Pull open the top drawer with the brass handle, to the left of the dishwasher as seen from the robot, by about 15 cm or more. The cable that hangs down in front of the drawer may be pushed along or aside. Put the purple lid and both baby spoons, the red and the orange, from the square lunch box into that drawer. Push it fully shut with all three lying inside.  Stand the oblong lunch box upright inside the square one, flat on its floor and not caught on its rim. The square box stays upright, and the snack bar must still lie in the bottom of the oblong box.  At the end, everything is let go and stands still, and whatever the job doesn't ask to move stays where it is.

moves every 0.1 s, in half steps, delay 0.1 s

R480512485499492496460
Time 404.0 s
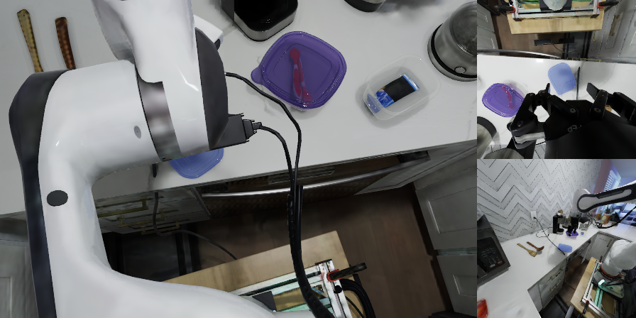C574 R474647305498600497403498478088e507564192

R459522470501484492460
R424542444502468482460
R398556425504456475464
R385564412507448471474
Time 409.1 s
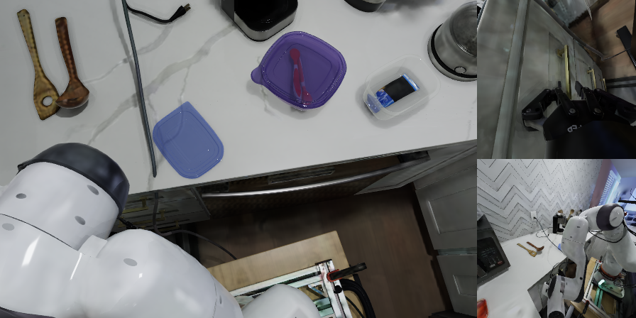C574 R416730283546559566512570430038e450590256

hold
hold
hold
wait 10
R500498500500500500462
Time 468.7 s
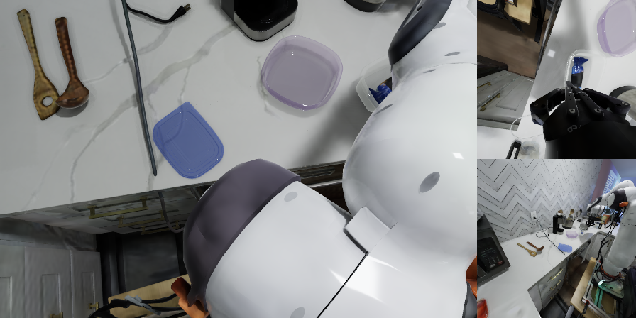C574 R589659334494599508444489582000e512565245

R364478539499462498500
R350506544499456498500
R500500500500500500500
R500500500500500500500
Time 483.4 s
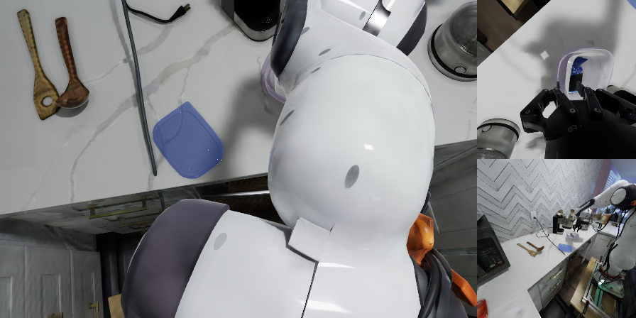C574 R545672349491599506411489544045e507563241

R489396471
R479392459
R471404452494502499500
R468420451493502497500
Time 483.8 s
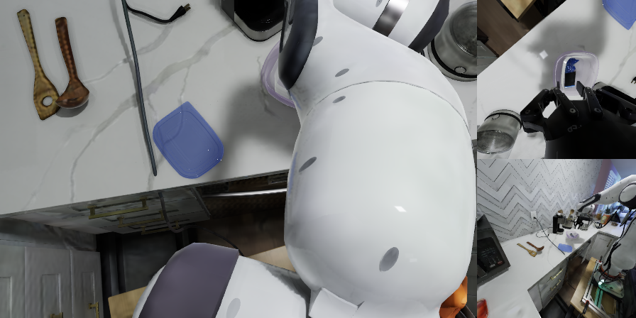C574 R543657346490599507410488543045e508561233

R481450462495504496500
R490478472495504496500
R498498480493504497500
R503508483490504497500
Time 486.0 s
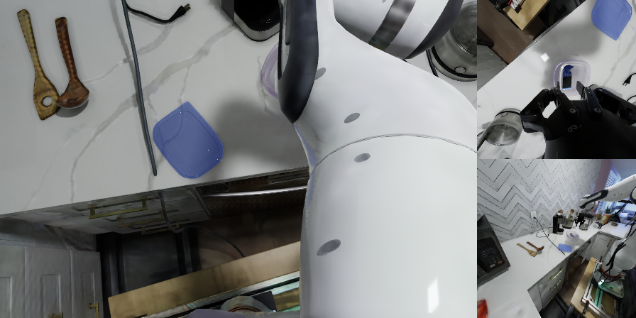C574 R540651342491600504411490544045e510560226

hold
hold
hold
hold
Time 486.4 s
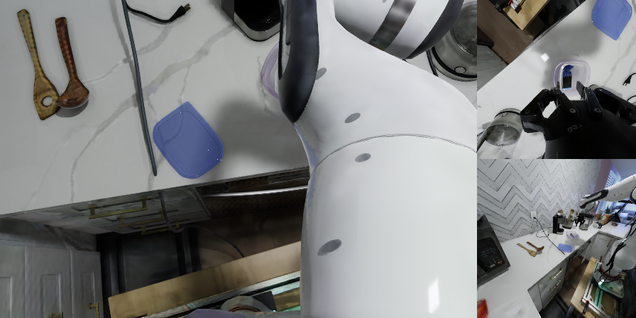C574 R540651342491600504411490544045e510560226

hold
hold
hold
hold
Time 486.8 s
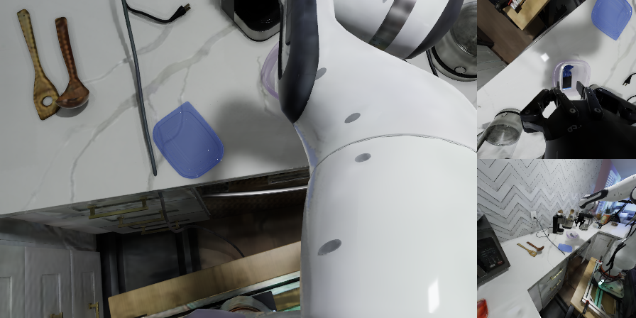C574 R540651342491600504411490544045e510560226

done
